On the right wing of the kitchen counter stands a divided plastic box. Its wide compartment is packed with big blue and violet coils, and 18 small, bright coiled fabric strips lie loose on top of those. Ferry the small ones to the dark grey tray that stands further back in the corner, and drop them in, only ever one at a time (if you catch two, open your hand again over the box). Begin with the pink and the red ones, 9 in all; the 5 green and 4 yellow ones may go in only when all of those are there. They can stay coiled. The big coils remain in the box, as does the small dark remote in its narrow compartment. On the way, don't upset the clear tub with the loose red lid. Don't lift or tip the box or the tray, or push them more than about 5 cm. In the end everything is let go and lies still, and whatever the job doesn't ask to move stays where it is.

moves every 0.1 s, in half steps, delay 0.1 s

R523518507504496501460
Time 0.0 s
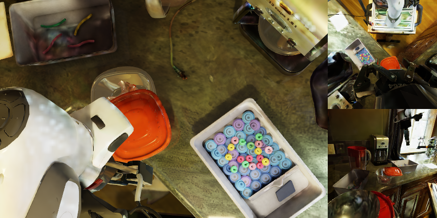C581 R453670230509596472400509499088e439603130

R547536514508492504460
R551542515508490504460
R566550516509490503460
R571554518511488503469
R577558521511488503479
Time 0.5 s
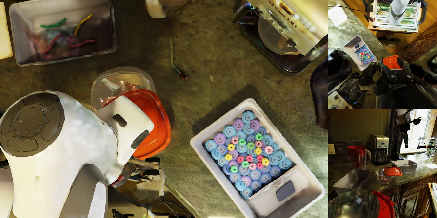C581 R460676232507597475400506496052e440603131

R581560522511488503489
R583562521511488503500
R582562523511486503500
R582562523511486503500
R582562523511486503500
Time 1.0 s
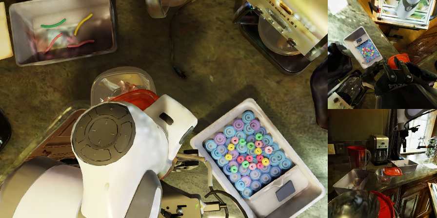C581 R474687236505598482401504490035e442603132

R582560523511486503500
R582560523511486503500
R582560523511486503500
R582562523511488503500
R580562524511488503500
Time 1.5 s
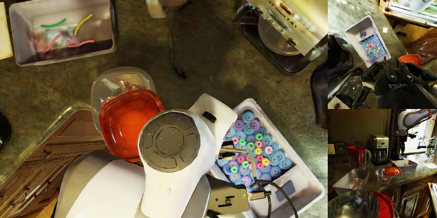C581 R488698240504599489402502483035e445603137

R576560525510488505500
R565554525510488505500
R552544523508490506500
R545534521508492504500
R537526522509492503500
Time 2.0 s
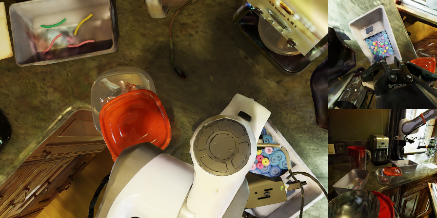C581 R501709243503600494403501477035e448603145

R534520520509494503500
R530516520508494504500
R527512516508496504500
R525510517507496502500
R525508517507496502500
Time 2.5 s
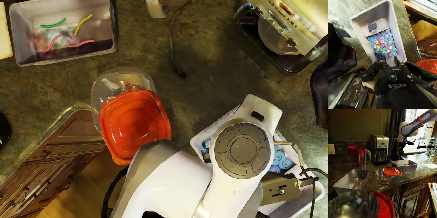C581 R505713244501600497404500474035e449604148

R525508517505496503500
R524508515505496503500
R520504516
R518502515
R513498515
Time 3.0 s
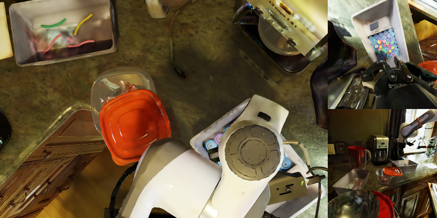C581 R507715245500600498404500472035e450604150

R511496513
R511496513
R511496513
R510496511
R509498508
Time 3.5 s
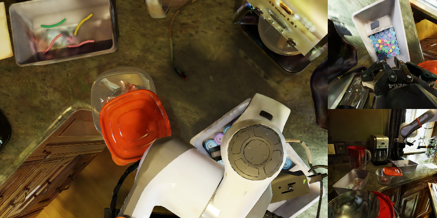C581 R508715246500600499404500472035e450604151

R503500503
hold
hold
hold
hold
R487514504500490500490
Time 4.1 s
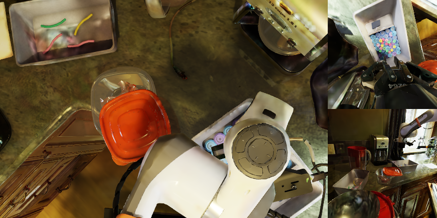C581 R509715246500600500404500471035e450604152

R477526508500484500490
R468534511500480500492
R469530508500484500500
R474530504500484500500
R479528501500486500500
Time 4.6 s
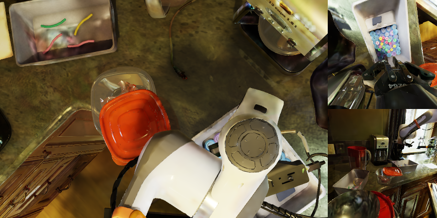C581 R507719248500600499407500463025e450605154

R481526500500486500500
R480526498501488502500
R481524500503488501500
R481524500503490501500
R482524497500490500500
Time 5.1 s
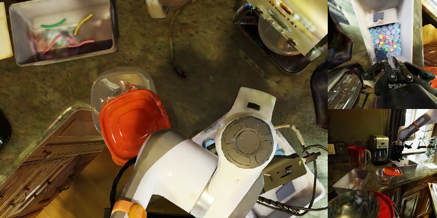C581 R506722249500600500410500456025e450605156

R482518497500492500500
R484512497
R485508499
R486506496
R486504496
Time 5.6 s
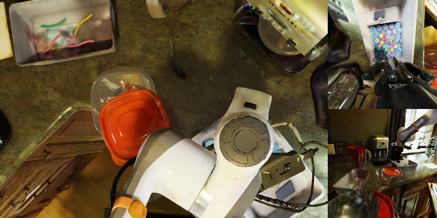C581 R505725249500600499412500453025e450605157

R488504496
R491500497
R495498497
R497496497
R497494497
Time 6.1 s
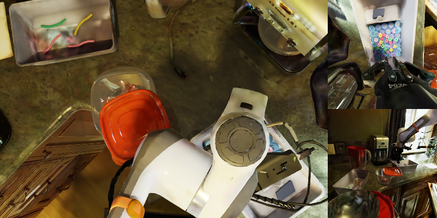C581 R504726249500600499412500452025e450605157

R497494497
R499496498
hold
hold
hold
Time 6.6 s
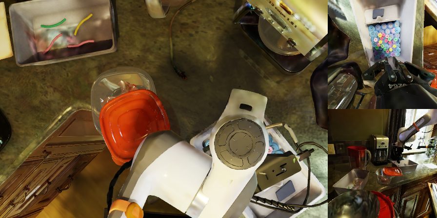C581 R503725249500600500412500452025e450605156

hold
R501528502
R501552504
R502568506
R503564508
R504558507
R505550509
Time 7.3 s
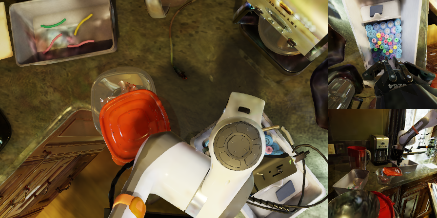C581 R503732248500600500412500453025e450606159

R504544507
R504538507
R504532507
R504530507
R504530507
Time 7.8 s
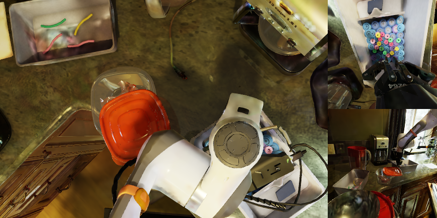C581 R503738248500600500412500453025e451607163

R504528505
R504526505
R504524505
R504518507
R504514507
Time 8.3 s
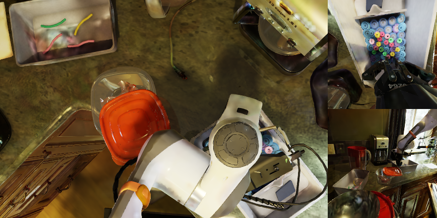C581 R502741248500600500412500453025e451608165

R504512507
R504510507
R504510507
R506510506
R506508504
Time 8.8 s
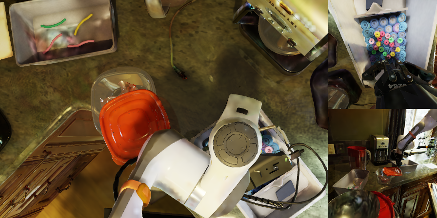C581 R502742248500600500412500453025e451608166

R506504504
R506500504
R504496505
R503496503
hold
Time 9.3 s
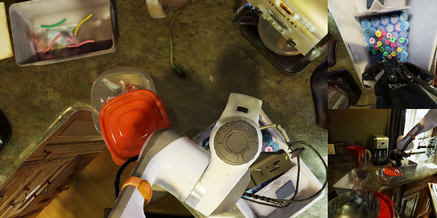C581 R503743249500600500412500452025e452609167

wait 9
R499508498
R500514500
R500514500
R501510502
R501510502500500500474
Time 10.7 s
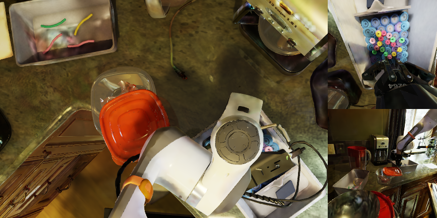C581 R503743249500600500412500452025e452609167

R501510502500500500474
R503512501500500500477
R503510501500500500486
R503510501499500498486
R503510501499500498486
